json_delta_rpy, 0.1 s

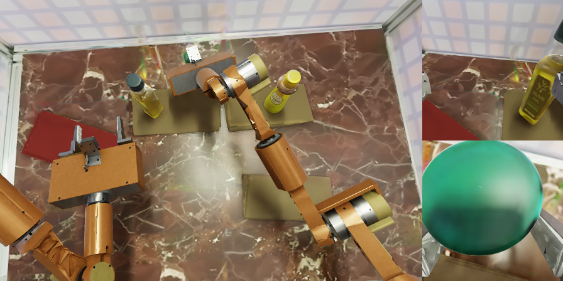R 648 -52 63, 58 22 -79, 35 -94 0, 48. L 440 132 195, 92 21 -33, 23 -97 0, 78. Camera 317 -99 717, 18 0 -98, 0 -100 0

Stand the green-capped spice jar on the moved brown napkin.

{"right": {"position": {"x": 0.2, "y": 0.7, "z": -0.7}, "rotation": {"roll": 0.2, "pitch": 0.1, "yaw": 0.0}, "grip": 0.04}, "left": {"grip": 0.92}}
